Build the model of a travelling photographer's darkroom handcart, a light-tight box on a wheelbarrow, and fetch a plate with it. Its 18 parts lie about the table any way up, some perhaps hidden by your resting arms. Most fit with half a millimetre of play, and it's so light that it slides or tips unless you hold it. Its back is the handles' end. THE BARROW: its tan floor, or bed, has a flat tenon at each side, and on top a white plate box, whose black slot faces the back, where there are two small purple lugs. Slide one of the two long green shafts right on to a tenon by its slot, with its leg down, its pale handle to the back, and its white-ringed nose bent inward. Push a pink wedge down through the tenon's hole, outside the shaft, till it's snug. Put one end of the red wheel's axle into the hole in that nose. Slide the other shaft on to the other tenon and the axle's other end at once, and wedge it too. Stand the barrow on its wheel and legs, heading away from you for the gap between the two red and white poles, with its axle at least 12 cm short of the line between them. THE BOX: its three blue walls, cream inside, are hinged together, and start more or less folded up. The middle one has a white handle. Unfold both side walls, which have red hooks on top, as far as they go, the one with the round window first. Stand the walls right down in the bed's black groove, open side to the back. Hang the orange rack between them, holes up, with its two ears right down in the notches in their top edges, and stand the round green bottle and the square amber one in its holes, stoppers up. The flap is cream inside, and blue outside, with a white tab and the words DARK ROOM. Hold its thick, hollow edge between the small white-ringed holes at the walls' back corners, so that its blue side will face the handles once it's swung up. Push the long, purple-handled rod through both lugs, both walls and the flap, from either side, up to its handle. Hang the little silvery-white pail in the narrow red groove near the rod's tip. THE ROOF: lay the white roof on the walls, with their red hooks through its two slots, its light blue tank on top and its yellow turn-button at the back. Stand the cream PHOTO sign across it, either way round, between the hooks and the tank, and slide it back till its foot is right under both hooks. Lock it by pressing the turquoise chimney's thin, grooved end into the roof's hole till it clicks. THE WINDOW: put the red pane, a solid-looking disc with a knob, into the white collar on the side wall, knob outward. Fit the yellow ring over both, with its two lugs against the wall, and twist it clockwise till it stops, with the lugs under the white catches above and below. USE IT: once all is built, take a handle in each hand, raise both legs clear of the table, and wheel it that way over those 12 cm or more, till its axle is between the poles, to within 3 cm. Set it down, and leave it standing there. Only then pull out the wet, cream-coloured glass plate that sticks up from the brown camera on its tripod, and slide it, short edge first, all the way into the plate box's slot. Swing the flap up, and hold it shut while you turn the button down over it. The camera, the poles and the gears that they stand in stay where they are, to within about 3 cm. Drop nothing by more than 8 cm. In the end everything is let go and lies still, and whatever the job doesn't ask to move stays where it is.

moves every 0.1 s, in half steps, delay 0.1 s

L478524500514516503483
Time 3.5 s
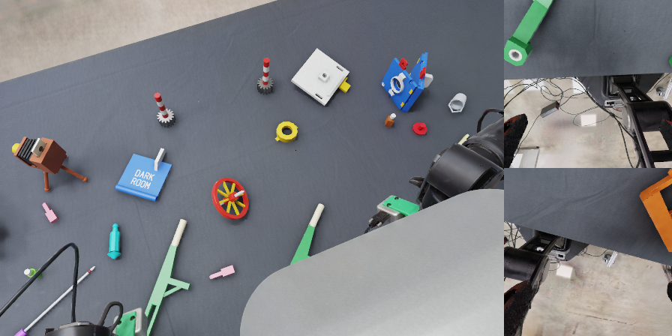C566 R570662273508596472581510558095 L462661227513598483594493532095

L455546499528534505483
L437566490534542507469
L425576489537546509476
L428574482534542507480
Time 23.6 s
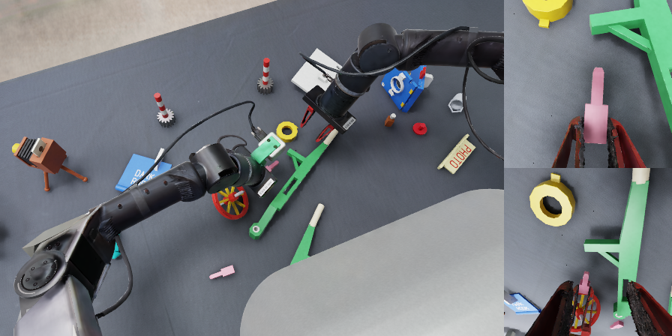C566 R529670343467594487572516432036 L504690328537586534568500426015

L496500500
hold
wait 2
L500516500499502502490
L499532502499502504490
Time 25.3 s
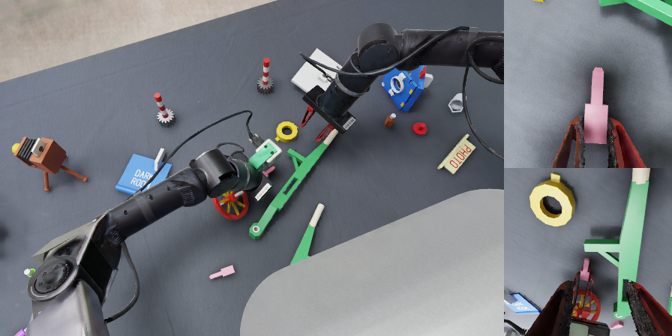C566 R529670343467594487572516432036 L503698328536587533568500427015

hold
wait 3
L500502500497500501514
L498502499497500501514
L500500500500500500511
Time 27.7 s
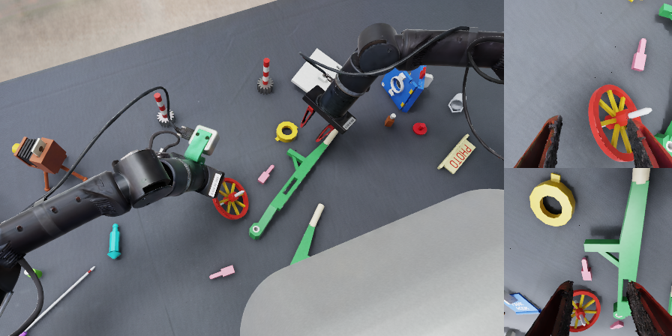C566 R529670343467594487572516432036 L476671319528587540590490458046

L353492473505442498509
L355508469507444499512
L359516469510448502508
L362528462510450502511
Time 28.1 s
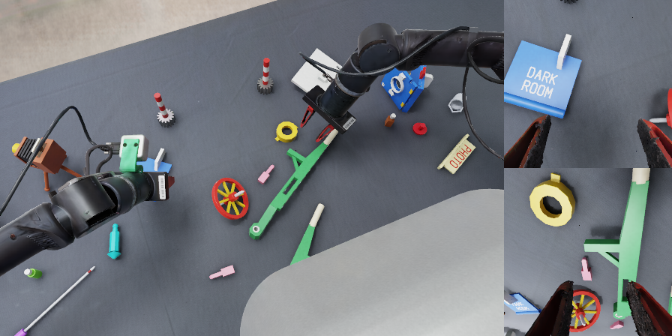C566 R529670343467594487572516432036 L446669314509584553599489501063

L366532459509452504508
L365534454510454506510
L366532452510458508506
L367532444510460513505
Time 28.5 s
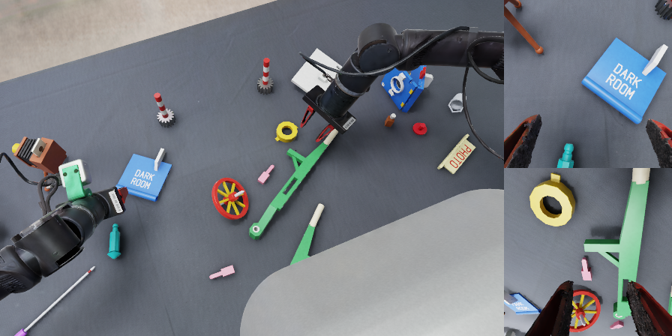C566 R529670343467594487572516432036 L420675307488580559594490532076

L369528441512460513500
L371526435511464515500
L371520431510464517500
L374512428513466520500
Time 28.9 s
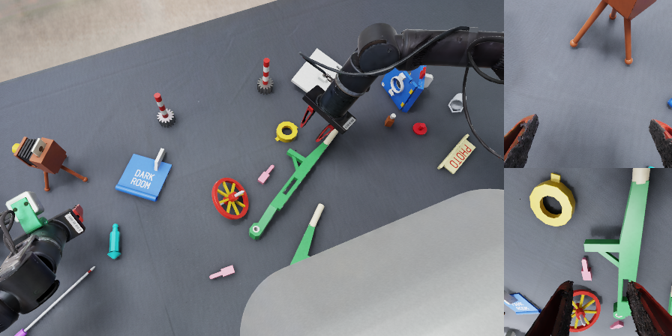C566 R529670343467594487572516432036 L396680296466572561583494555079

L375506426514468525500
L384498425512472524500
L393490429513474522500
L418486446511482520500
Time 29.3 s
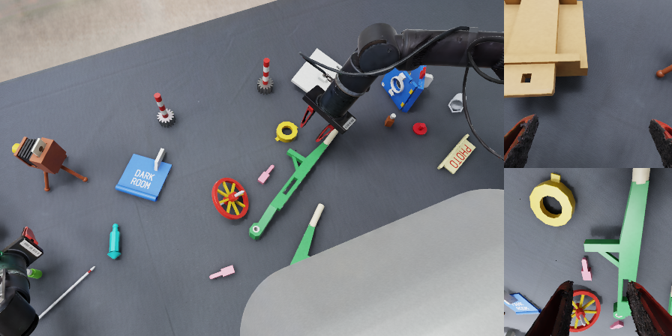C566 R529670343467594487572516432036 L373680283443558558571498571079

L441488459507488516500
L470494479503494508500
L488496493
hold
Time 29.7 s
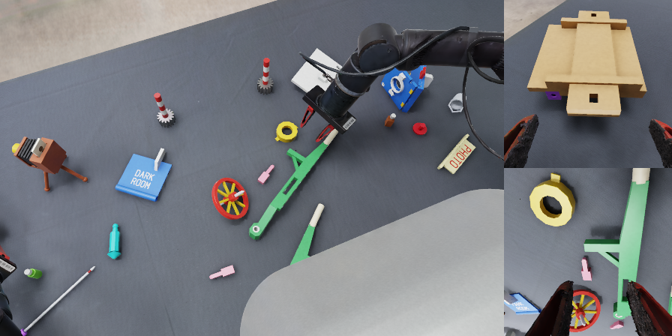C566 R529670343467594487572516432036 L363678276434551555565501576079

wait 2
L489508517
L477516531503500499500
L476522538503500499491
L479524537503500499491
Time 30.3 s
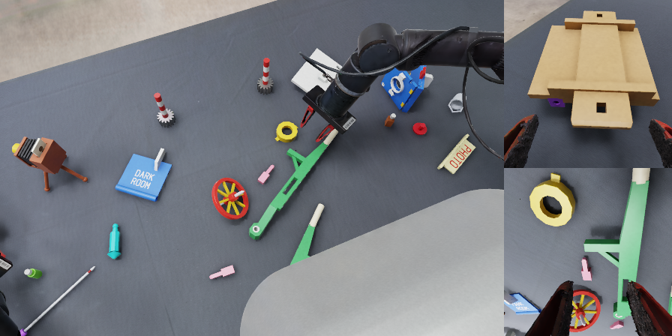C566 R529670343467594487572516432036 L359681278433550555564502577078

L485518526501502498492
L490510520
L496504511
L500500506
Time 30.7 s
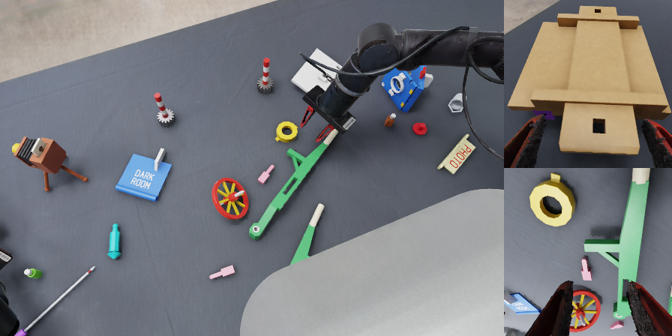C566 R529670343467594487572516432036 L356684281433551555564501577069

L504498506503500499460
L502498505501500498460
L502498505500500500460
L502496505500500500460
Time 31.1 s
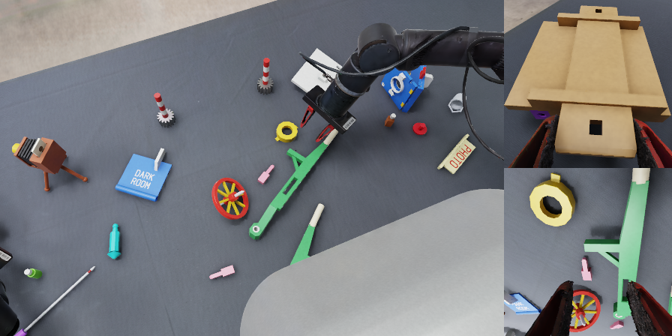C566 R529670343467594487572516432036 L356684282433551555564501577050

L502498505500502500460
L502496505502502501460
L501498503
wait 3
R484468481494486510500 L501478498
R468434461488472523500 L500456494500500500490
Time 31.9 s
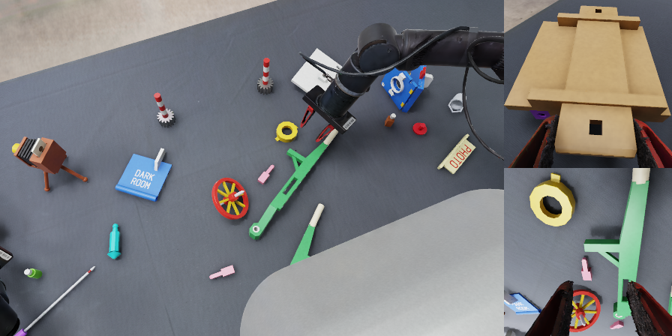C566 R529670343467594487572516432036 L356684282434551555564501577050

R457402452486464535493 L514426502500500496490
R454390449484460539493 L516404502501498496490
R456394450483460536495 L543394515503504493490
R457400452485464533500 L566394522503508486490
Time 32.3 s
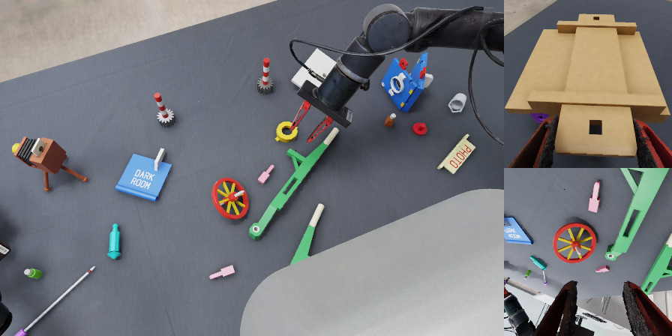C566 R521651331452580464583529453030 L363673284438555556566498575050

R465428464488474523500 L586398526504512484490
R474448474491480516500 L591400526504512484490
R487476488494490509500 L599412521504514484490
R493494497 L607416519504518484490
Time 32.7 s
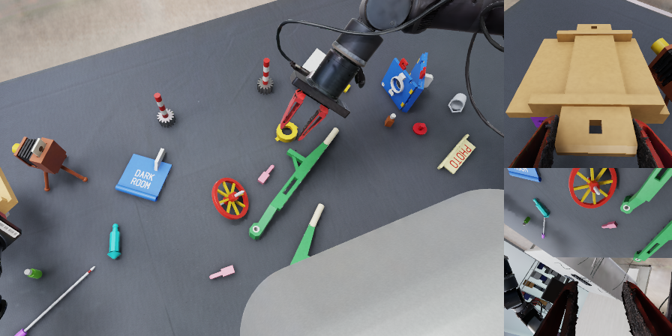C566 R515638324447569450585540465029 L382656289451562561571488569050

L612426515505518483490
L612430515507518483490
L620440514507518481490
L626446514506520479490
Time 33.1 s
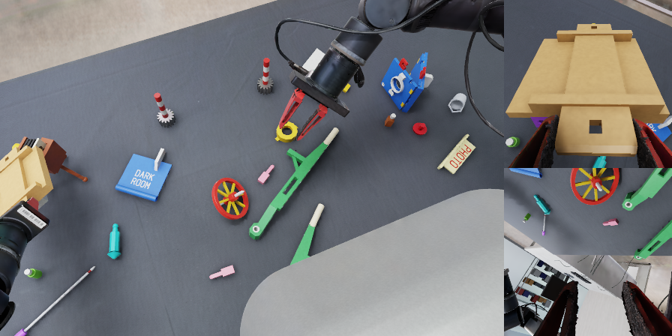C566 R514637324447568449585540465029 L405643291467566567577477560050

L631456512507520477490
L633460513508520475490
L636472512507522473490
L636478512508522471490
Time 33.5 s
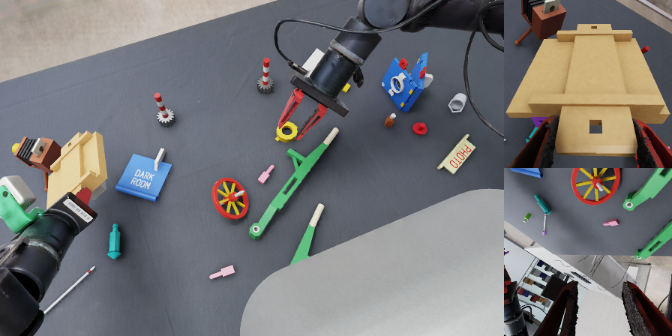C566 R514637324447568449585540465029 L431636293488568573578461549050

L639488509507522466490
L642498506506522464490
L643504499504526463490
L643506493503530460490
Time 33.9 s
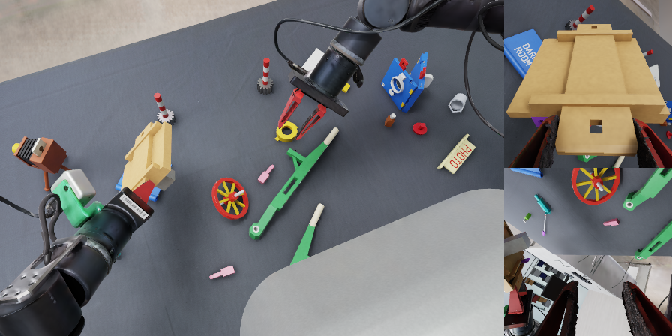C566 R514637324447568449585540465029 L457634295514564576571440537050

L639504483504532458490
L636506473506532459490
L626506460505534461490
L618504453506536464490
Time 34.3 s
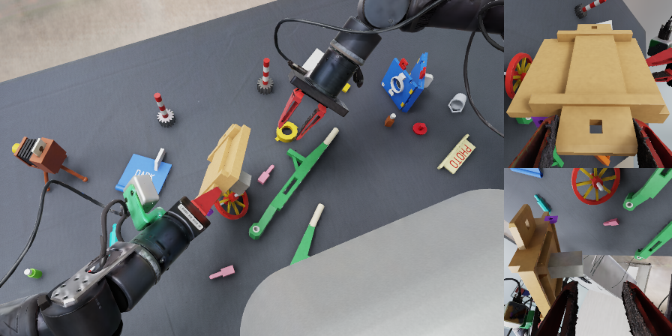C566 R514637324447568449585540465029 L484635292547552571557421520050

L586500457507528473490
L560500464506522481490
L528498479504512491490
L510500491
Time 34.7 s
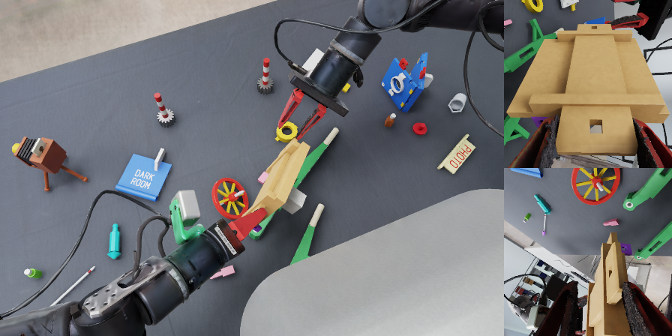C566 R514637324447568449585540465029 L500635285566540563545411508050

hold
hold
hold
hold
hold
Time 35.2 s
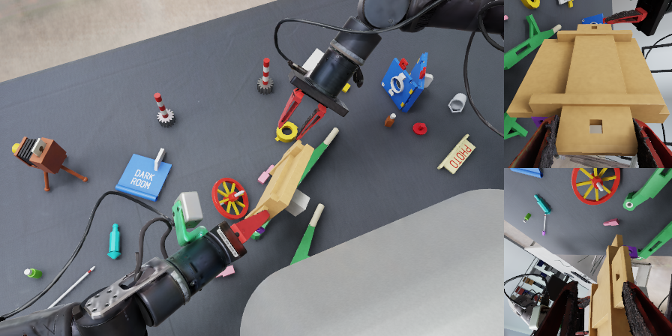C566 R514637324447568449585540465029 L500635285567539563545411508050

R496512490501502498500
R491524479500504496500
R488530471
R486536464497502497500 L504494500
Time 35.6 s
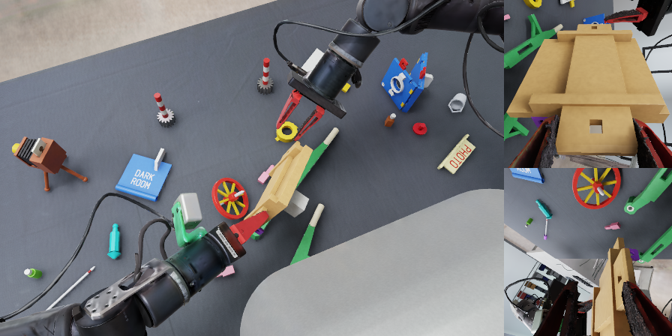C566 R513639324447570452584540464029 L500636285567540563545411509050

R485534462495500496494 L506490500
R482530458494498498494 L511486500505504498490
R480520459494496500500 L515484500505506498490
R480516459493494501500 L518480499508508497490
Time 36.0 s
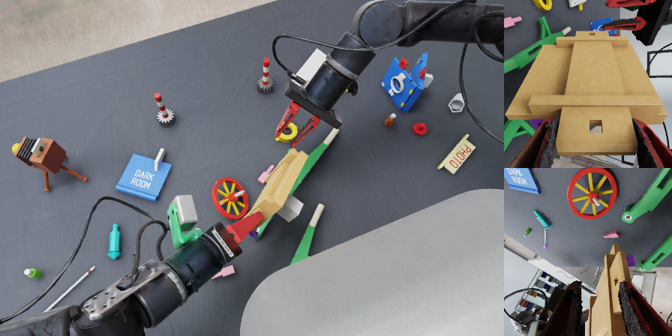C566 R513643323447572455584538461024 L498638285564542564546412513050

R479510461493494501500 L518478499510508497490
R481508462493494501500 L520478499510508497490
R483508461494494500477 L520478499510508497490
R483508461494494500477 L520478499510508497490
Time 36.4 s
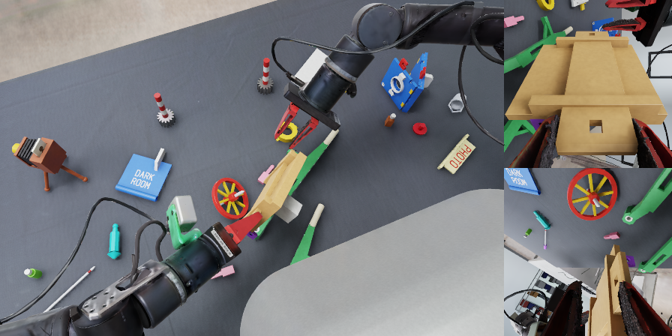C566 R512644323446572455584538461024 L498638285564543563545412514050

R482506465493494501490 L523476496510510496490
R494504487 L498508499
L485514505493494501490
R503500503 L488512504495494502490
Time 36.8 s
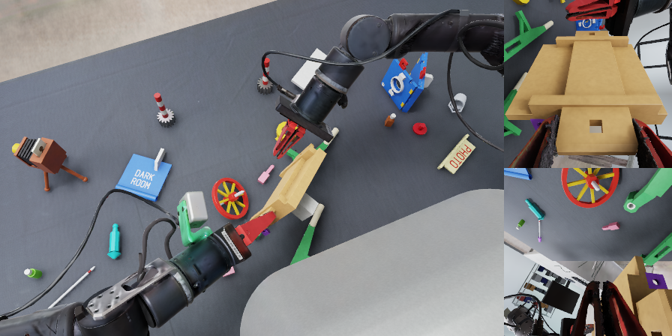C566 R509645317448570451585537463000 L502633284569537562544410505050

R503500503 L493506501
L497504501
hold
hold
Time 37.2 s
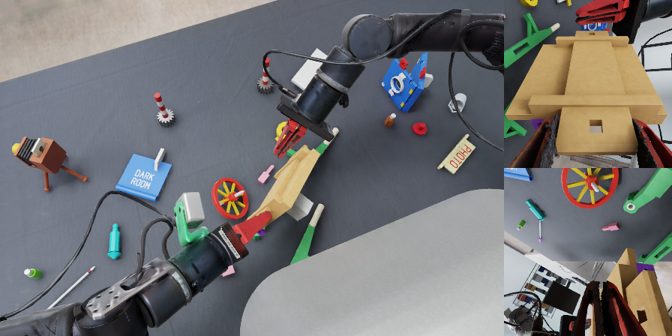C566 R509645317448570451585537462000 L501635284568539563545411507050

hold
hold
R500500500500500500528
R500498500500500500528
R500500500500500500520
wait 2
